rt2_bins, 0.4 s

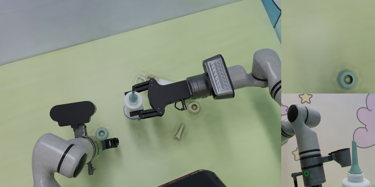R 323 -22 210, 14 99 -1, 99 -14 1, 42. L 287 80 64, 15 -20 -97, -28 -95 15, 43. Camera 125 43 1007, 26 -11 -96, -39 -92 0

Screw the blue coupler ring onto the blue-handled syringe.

0 128 128 128 128 128 128 255 126 131 121 155 151 150 76
